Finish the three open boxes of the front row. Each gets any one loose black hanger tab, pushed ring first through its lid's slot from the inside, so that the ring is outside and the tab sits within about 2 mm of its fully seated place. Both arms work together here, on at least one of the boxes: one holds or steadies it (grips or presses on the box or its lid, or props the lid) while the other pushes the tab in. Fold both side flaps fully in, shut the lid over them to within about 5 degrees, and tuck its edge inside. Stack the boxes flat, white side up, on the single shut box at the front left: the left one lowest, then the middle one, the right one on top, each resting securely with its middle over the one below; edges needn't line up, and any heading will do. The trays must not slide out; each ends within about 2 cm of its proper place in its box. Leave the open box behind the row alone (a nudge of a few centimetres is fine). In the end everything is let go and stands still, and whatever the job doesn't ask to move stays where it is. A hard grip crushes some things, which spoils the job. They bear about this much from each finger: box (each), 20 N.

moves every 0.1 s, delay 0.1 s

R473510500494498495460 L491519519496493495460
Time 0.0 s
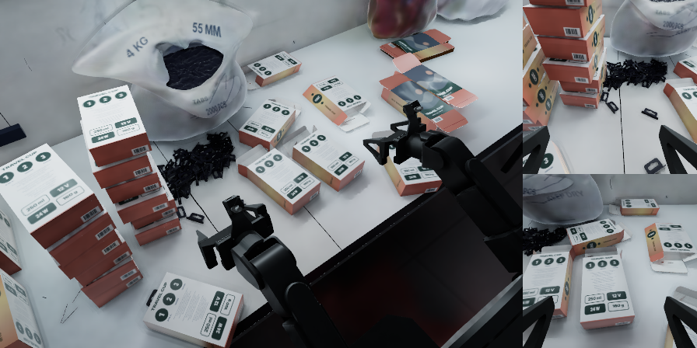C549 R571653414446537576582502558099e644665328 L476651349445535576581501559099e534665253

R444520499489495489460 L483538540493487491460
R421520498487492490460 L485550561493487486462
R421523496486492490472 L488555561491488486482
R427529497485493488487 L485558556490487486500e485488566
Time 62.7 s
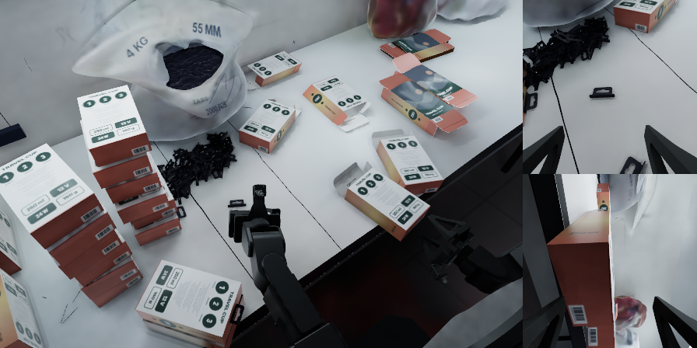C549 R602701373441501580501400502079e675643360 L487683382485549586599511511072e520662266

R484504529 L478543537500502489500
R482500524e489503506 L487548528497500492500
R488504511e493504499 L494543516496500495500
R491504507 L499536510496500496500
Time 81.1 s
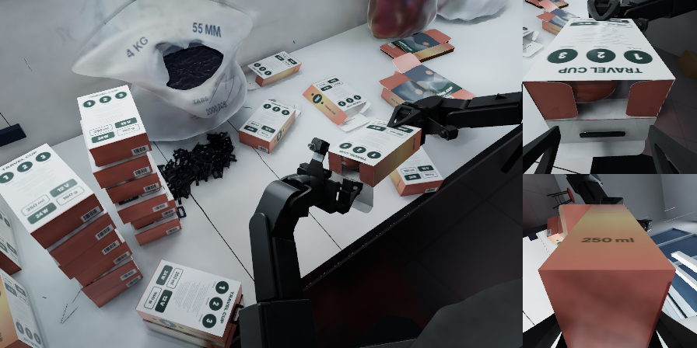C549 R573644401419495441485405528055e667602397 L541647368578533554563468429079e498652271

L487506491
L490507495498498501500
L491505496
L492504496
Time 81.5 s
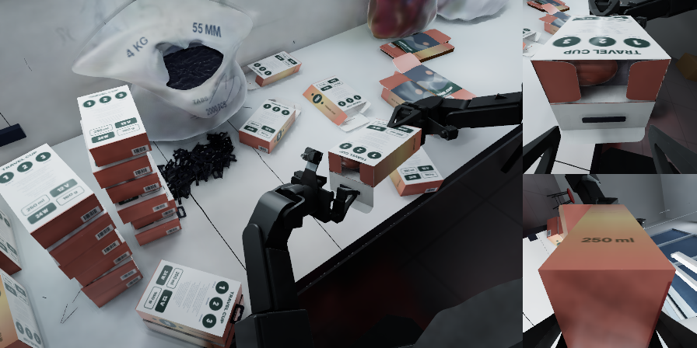C549 R573644401419495441485405528055e667602397 L540647367578530555563468429079e497652267

L493504496
L493504496
L494503497
L497502498
hold
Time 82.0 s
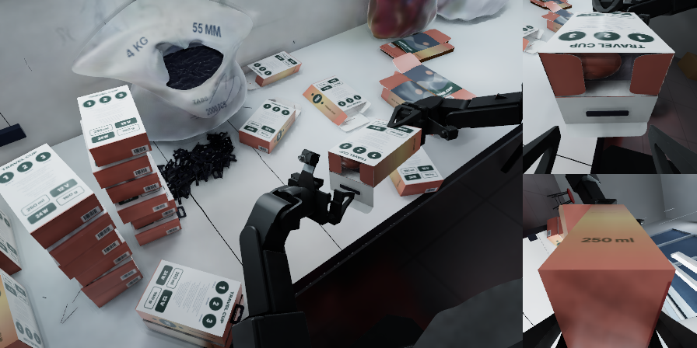C549 R573644401419495441485405528055e667602397 L538648366577532555564468430079e498652265

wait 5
L505519494505497494488
L511539489511494488487
L516558486504494487494
L517554491501496489500
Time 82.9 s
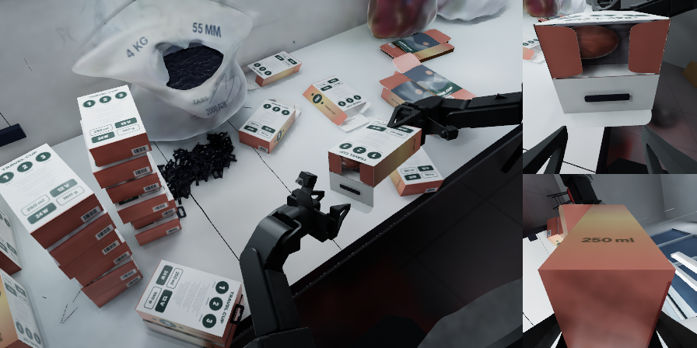C549 R573644401419495441485405528055e667602397 L541662361576519562565470430066e506656260

L518533503502498494500
L517522514500498497500
L526507522
L530501527
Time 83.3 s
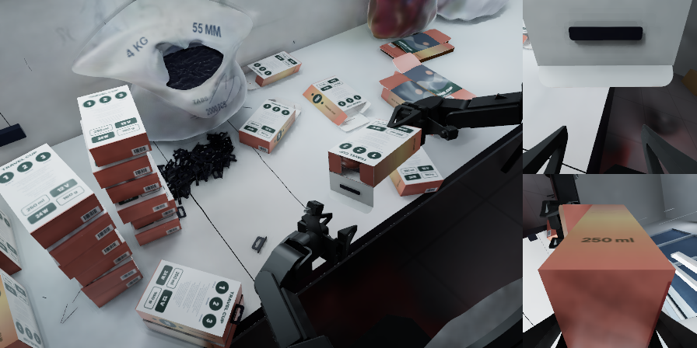C549 R573644401419495441485405528055e667602397 L548673363575516564565469431066e517662260

L525494525
L518489522
L505482514
L497478508
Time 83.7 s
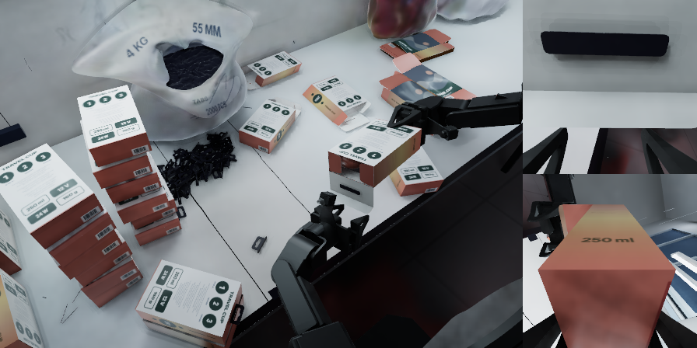C549 R573644401419495441485405528055e667602397 L553672369575515565565466432066e522663264

L493475503
L490473501503501502500
L492475503503501502500
L498476507504501502500
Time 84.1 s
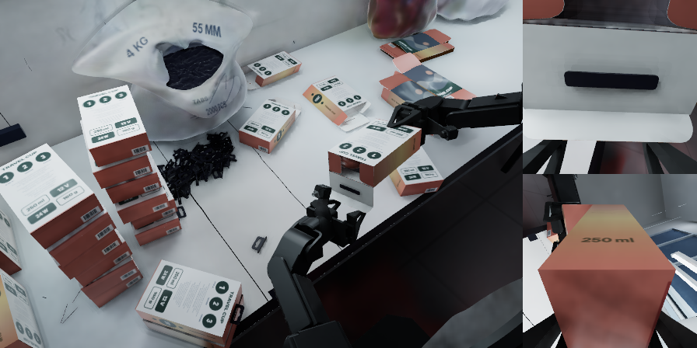C549 R573644401419495441485405528055e667602397 L549667369575515565565465433066e519663264

L503481507504501501500
L503485505503501501500
L507490507509498494500
L511491510516496488500
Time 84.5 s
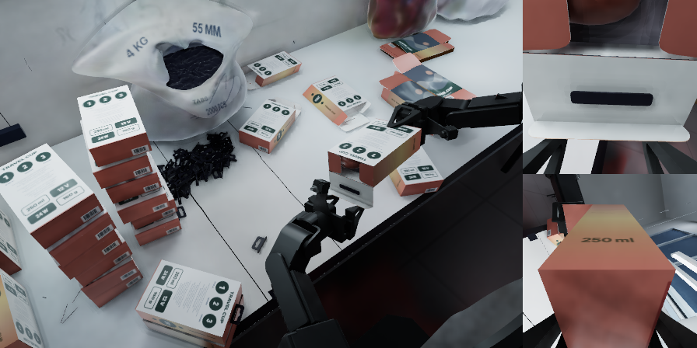C549 R573644401419495441486405528055e667602397 L550663370575511566565470431066e521663265

L513498513514493482500
L515499513514493481500
L511494511512494483500
L504491510510494485500e511502508
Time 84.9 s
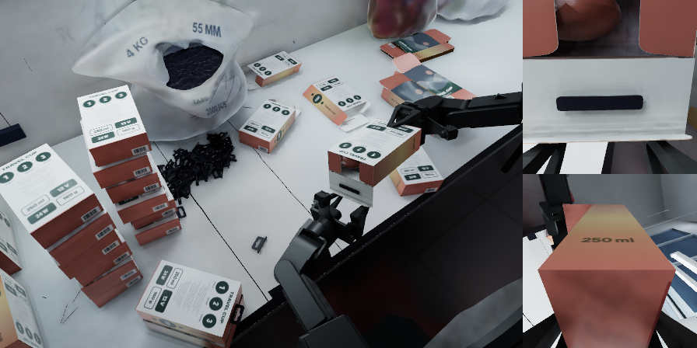C549 R573644401419495441486405528055e667602397 L553662373567480572565469431066e530665267

L501492506506497493500e496499503
L502494502
L496492498
L491490496
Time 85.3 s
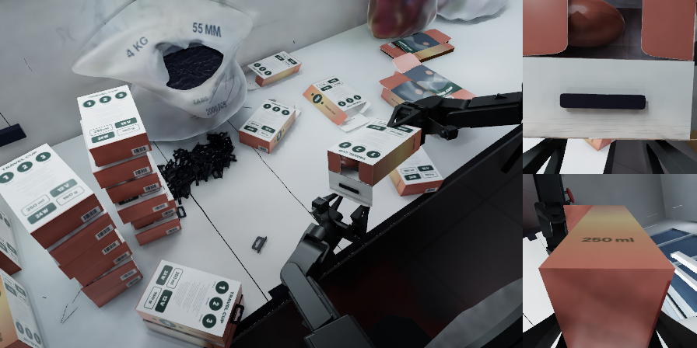C549 R573644401419495441486405529055e667602397 L552662373563473573565466432066e531665266

L488487494e481496493
L487483493502501502500e479496491
L487480491497504509500
L487477493492506514500
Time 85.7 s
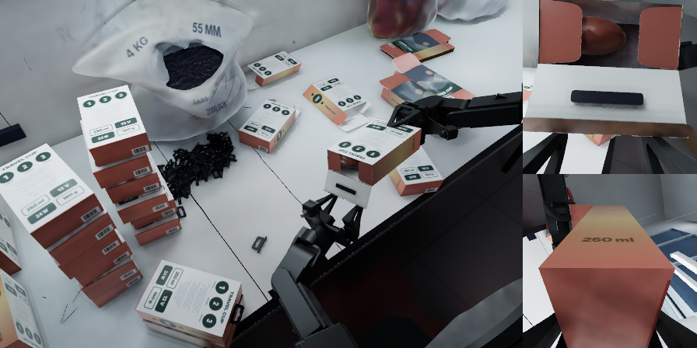C549 R573644401419495442486405528055e667602397 L546661370564479574565463433067e522663263

L489471495491508517500
L491466499491510518500
L495461502496508514500
L497458505500506510500
